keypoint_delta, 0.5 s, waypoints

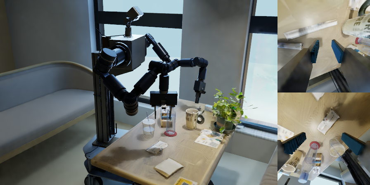R 146 689 1458, -1 100 0, -100 -1 0, 83. L 456 772 1908, -18 93 -31, -48 -36 -80, 28. Base. Camera 899, 0 34 94, 100 0 0

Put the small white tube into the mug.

R500500500504501500495500500 L544526572519512517443489521 B500500500
